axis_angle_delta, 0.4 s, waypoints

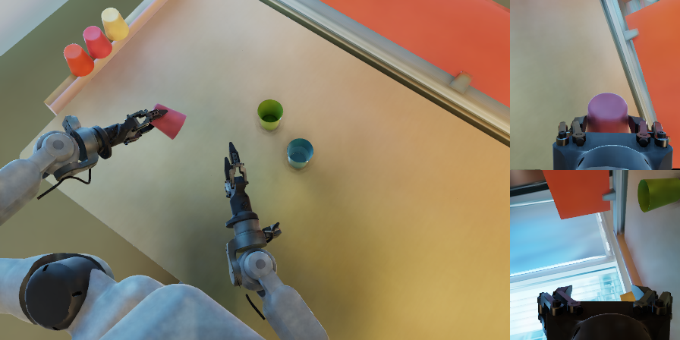R 428 246 226, 66 75 -3, -17 10 -98, 89. L 402 450 220, 84 -19 -51, 43 -34 84, 62. Camera 117 -59 1322, 27 19 -94, 58 -81 0

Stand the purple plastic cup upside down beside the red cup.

right position: -0.7 -1.2 -0.1; rotation: -0.97 0.02 -0.23 0.7; gripper: 8.9
left position: -1.1 6.3 -0.9; rotation: 0.85 0.39 0.35 11.1; gripper: 4.6
